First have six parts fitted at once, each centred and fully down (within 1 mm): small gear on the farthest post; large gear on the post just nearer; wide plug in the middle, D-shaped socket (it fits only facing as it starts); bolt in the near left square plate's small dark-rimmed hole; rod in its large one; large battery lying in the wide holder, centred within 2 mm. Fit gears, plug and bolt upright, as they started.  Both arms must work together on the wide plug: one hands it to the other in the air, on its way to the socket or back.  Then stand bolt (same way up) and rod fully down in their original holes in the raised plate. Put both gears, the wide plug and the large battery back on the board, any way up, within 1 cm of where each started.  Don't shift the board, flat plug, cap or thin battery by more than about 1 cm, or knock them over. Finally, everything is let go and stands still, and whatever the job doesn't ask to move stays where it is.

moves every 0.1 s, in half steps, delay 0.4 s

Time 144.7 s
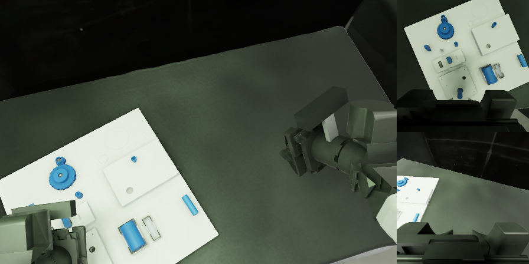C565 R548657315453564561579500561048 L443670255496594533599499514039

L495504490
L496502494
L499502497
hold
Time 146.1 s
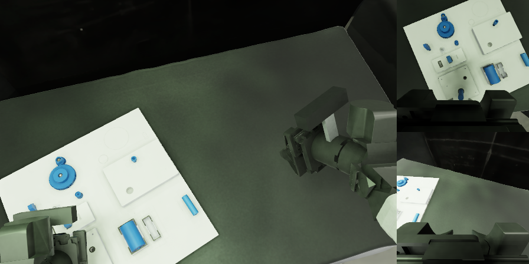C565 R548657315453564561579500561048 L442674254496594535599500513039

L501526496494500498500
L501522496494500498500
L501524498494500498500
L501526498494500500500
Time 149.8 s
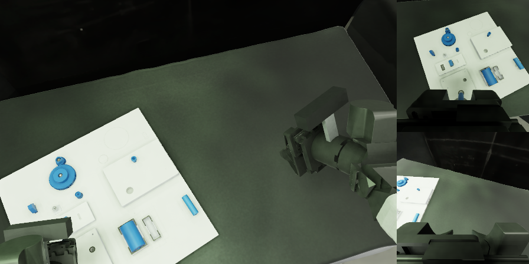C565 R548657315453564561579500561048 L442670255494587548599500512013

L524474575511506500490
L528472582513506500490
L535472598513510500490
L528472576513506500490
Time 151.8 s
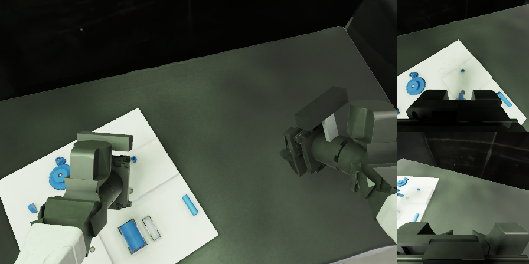C565 R548657315453564561579500561048 L459673297505582557600500491013

L510512501
L510510497
L508510496
L508508496
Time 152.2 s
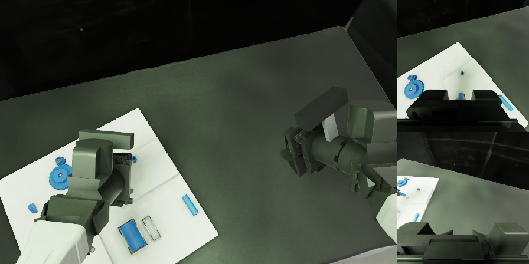C565 R548657315453564561579500561048 L460674299506581558600500491013

L508508496
L507506498
L504504499
hold
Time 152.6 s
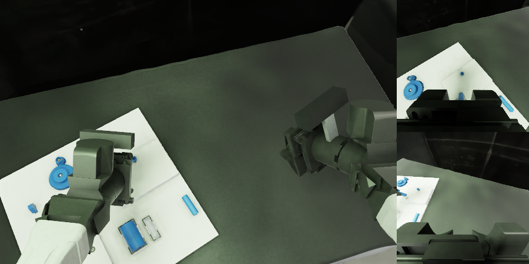C565 R548657315453564561579500561048 L460674299506581559600500491013

hold
hold
L501502498
L501506496496500499490
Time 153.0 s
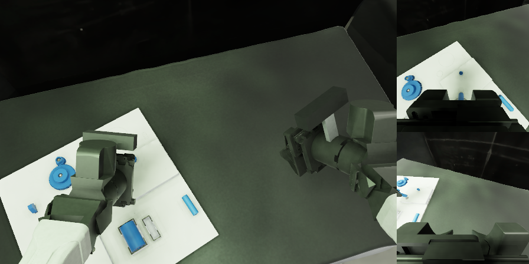C565 R548657315453564561579500561048 L461675299506581558599500490013

L500510494
L499512496496500501490
L500512494494500500490
L499514496
L499514496
L499512496496500501490
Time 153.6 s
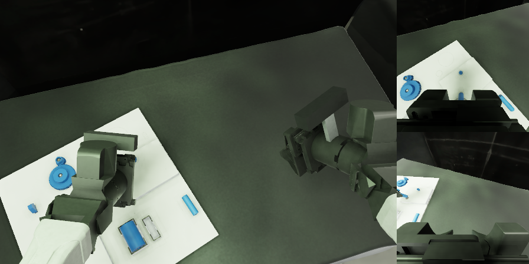C565 R548657315453564561579500561048 L461676299506582557599500490013

L500508494
L500506494496500501490
L500506494
L499506496
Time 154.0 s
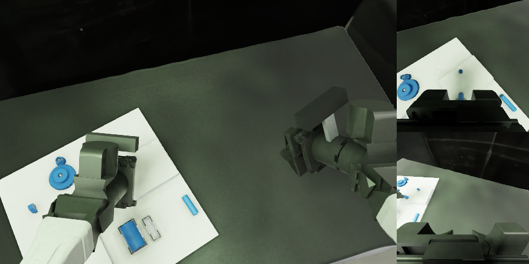C565 R548657315453564561579500561048 L461678298506583556599499489013

L499506496
L499506496
L499506496
L499506496
L499506496
L501504498
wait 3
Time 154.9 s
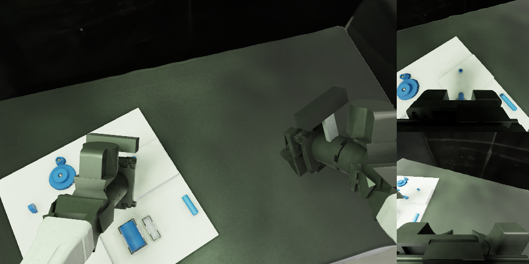C565 R548657315453564561579500561048 L461679297506584554599500489013

L501500503504500499490
L501506504509500499490
L501504504500500500490
L499502504491500501490
L499502508482500502490
L499502510477500500490
L499502510476500502490
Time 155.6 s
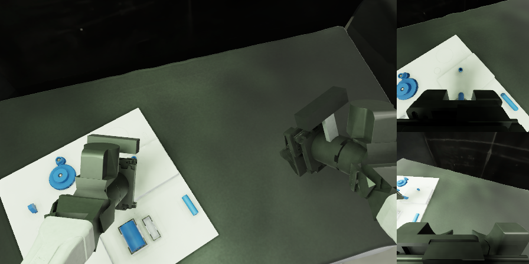C565 R548657315453564561579500561048 L461680297506584554599500489013

L498502512476500502490
L500500513483500500490
L500502513487500500490
L499498510494498500490
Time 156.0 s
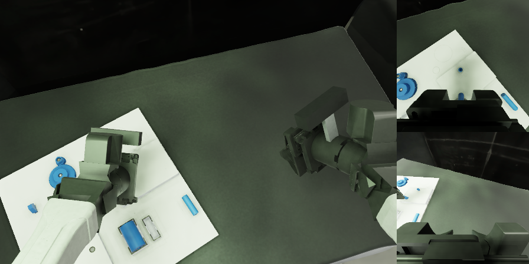C565 R548657315453564561579500561048 L461680298505590544599500489013

L499500510496498499490
L497500508
L497500508
L498500506
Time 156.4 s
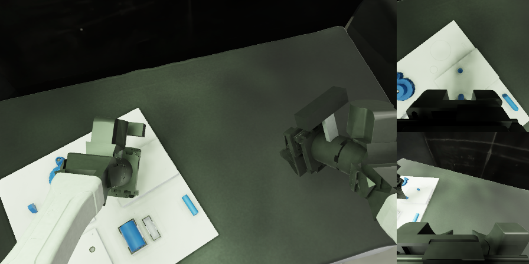C565 R548657315453564561579500561048 L461681298504595532599500489013

L498500506
L498500506
L498500506
L501500504
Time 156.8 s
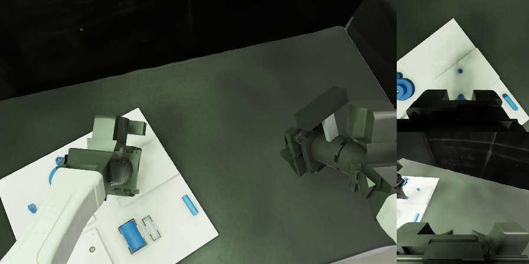C565 R548657315453564561579500561048 L461681298504595530599500489013

L502500505
L502500505
L501492504
L501482503
L501484503503500499515
L501484504503500499515
L501484504503500499514
L499482508
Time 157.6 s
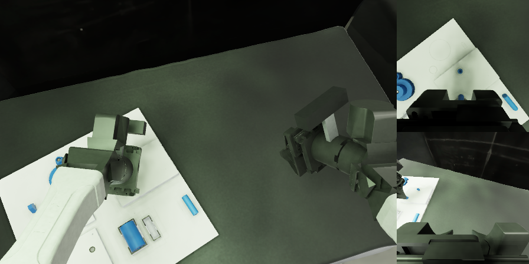C565 R548657315453564561579500561048 L461681298504595530599499489013

L498480512508500501500
L498478512508500501500
L497480509508500503500
L497476509510498501500
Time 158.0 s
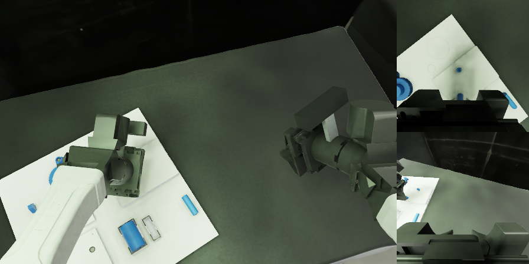C565 R548657315453564561579500561048 L461682297505596527599498489027

L495474507512498502500
L497458509516498502500
L497442508519500500500
L496430505522500499500
L497428503522500499500
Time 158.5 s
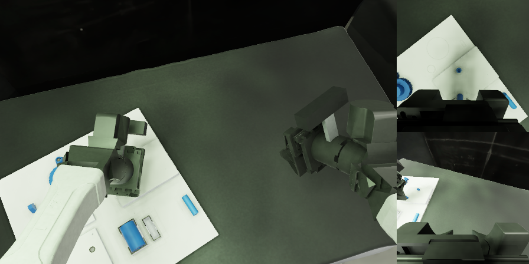C565 R548657315453564561579500561048 L461682298505596528599498489027

L471440509515492501500
L446452515508486501500
L422468523504480501510
L411480530503478503510
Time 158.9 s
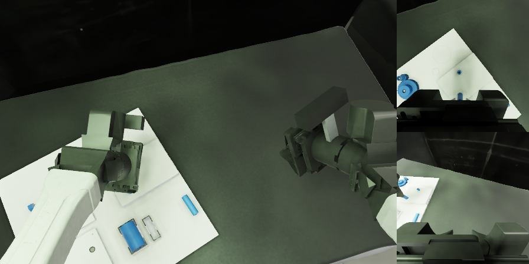C565 R548657315453564561579500561048 L462674300506593536599498489027

L413496529501480503500
L415512523495482502500
L415518518493482502500
L416514521493482502500
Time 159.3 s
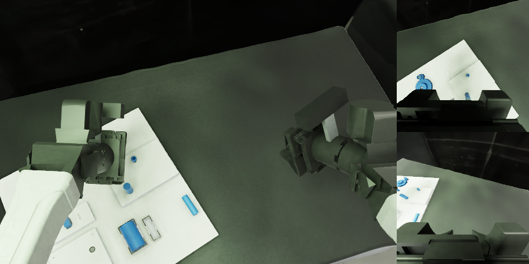C565 R548657315453564561579500561048 L452665304502590543600498498039

L417516524495482502500
L417522525497482503500
L420528522495484502500
L445526510493488502500
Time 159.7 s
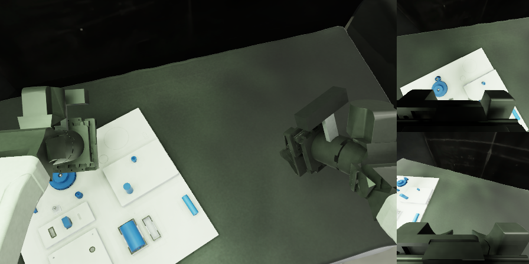C565 R548657315453564561579500561048 L439665308498591542600498509038

L459536507495492502500
L468540506496494501500
L469546508496494501500
L466546505496492501500
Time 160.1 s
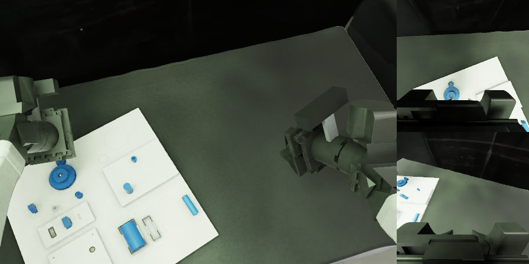C565 R548657315453564561579500561048 L425667314493591542598498520038

L471538504497494503500
L477528505499494504500
L482528504
L483530500497496501500
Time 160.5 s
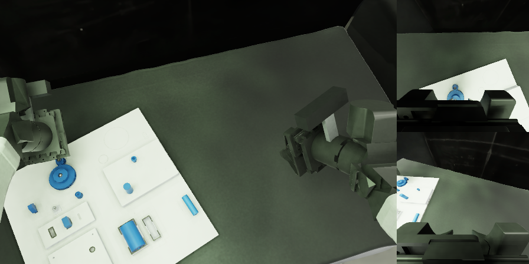C565 R548657315453564561579500561048 L422671314493591540597498522038

L480536497496494501500
L480538497494494500500
L482538496493496502500
L487530495495496502500
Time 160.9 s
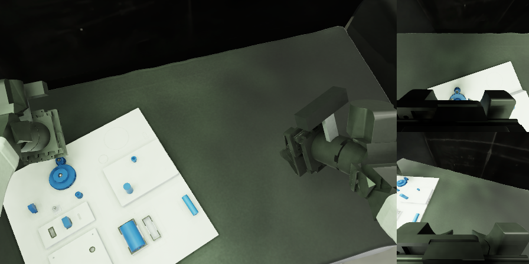C565 R548657315453564561579500561048 L420673316492591541597498523038

L490520499
L491516497
L489516494
L489516494
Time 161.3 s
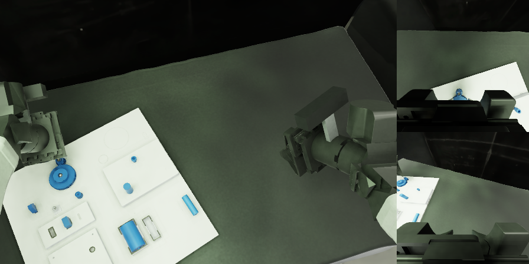C565 R548657315453564561579500561048 L419676316491591540597498525038

L492516493
L493516491
L496516492
L498514493
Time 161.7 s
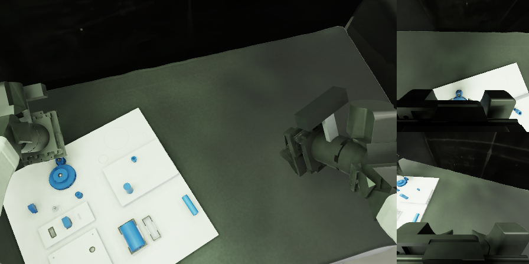C565 R548657315453564561579500561048 L418676317491591541597498525038

L501512492
L502508494
L501506496
hold
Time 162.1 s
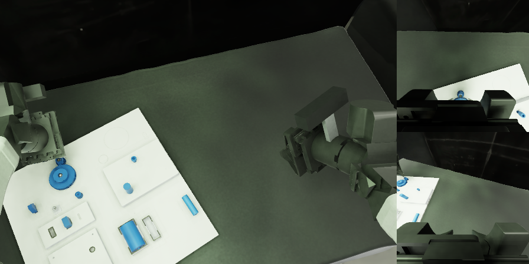C565 R548657315453564561579500561048 L417677317489591540597500526038

hold
hold
hold
L502508501
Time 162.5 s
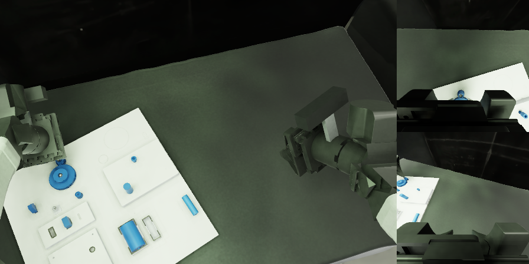C565 R548657315453564561579500561048 L417678316489591539596500526038

L501514503
L501518503
L501518503
L501518503
L501518503
L501516503
L502512501
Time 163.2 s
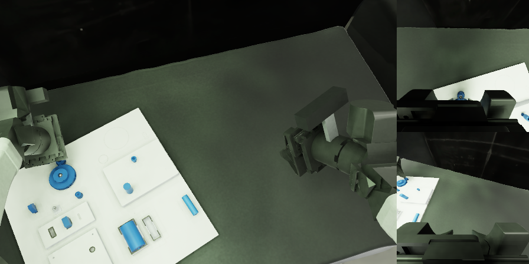C565 R548657315453564561579500561048 L417681316489591539596500526038

L502506501
hold
hold
hold
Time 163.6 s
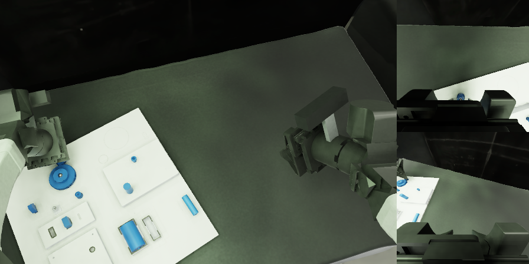C565 R548657315453564561579500561048 L417683317489592539596500526038

L501498503500500500462
L501500503500500500462
L501500503500500500478
L501498503500502500488
L501498503500502500488
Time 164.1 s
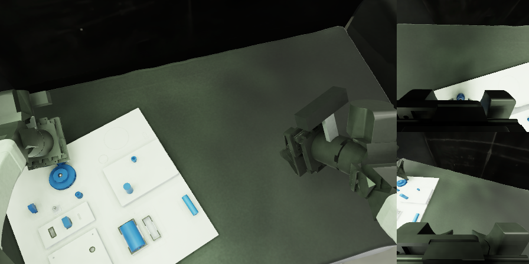C565 R548657315453564561579500561048 L417684317490592539596500526030

L501498503500502500488
L501492503503500499490
L501484503
L499474502506500500490
L499464504508500501490
L499452504510500501490
L501438504512500502490
L500422506516500503490
L499406508520500505490
L497390509523500506490
L499382510525500507490
L524390511520506505490
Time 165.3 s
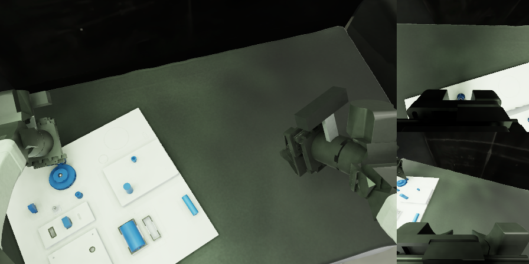C565 R548657315453564561579500561048 L417684317489592539596500527012

L550402509512512502490
L573424511504518501490
L593434520506522500490
L599444525506524500490
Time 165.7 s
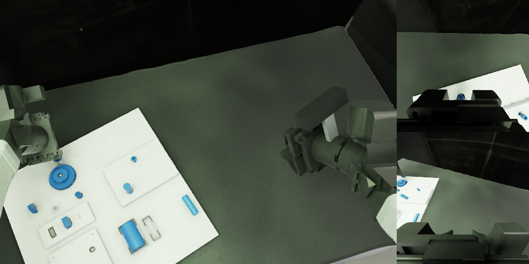C565 R548657315453564561579500561048 L417675317488589544596500527012

L566454517506516500490
L558474516504514499490
L561496513501516498490
L564508512498516499490
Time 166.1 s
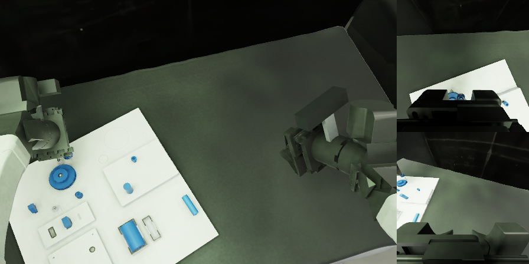C565 R548657315453564561579500561048 L427672317492591541598500519012

L554524511499512497490
L533528510503508499490
L514528507
L508528494
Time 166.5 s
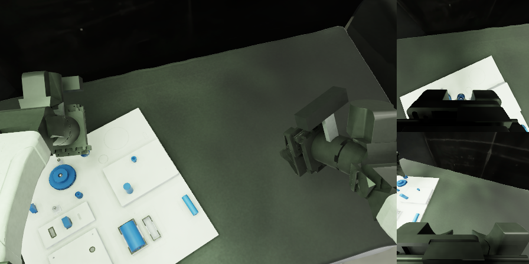C565 R548657315453564561579500561048 L436671318495592540599500511012

L507528492
L508524496
L508522494
L507522492
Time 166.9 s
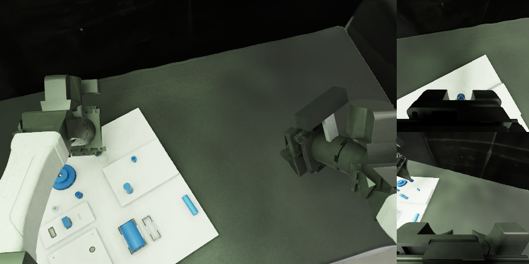C565 R548657315453564561579500561048 L441676320497591541600500507012

L506520494
L508516494
L508516494
L508516494
